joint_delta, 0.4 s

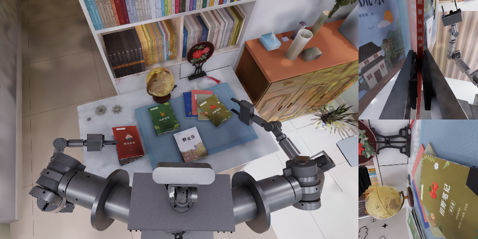R joints 120 -35 -123 -79 83 23 59, 644 -372 106, 74 58 -35, -28 -21 -94, 95. L joints 97 64 -108 -107 -87 80 -23, 336 399 118, 17 -93 -33, 7 -32 95, 5. Camera -146 24 1358, 47 -1 -88, 1 -100 2

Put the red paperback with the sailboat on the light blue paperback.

R507502495530565499431501 L510498486509490507516495
